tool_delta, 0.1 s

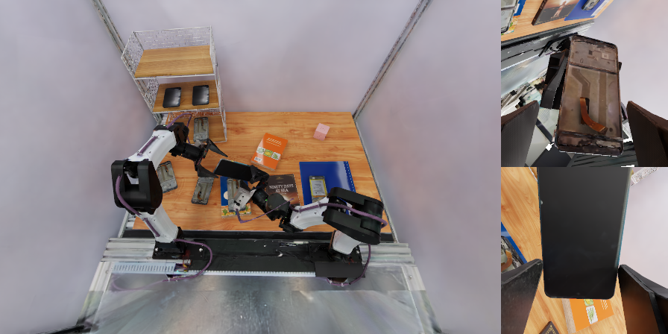R -21 691 370, -66 -4 75, 50 -77 40, 76. L -129 666 402, 84 54 -7, 45 -62 65, 84. Camera 864, -1 86 51, 100 1 0

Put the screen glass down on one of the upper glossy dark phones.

R500500500500500500485 L479503498498500502501
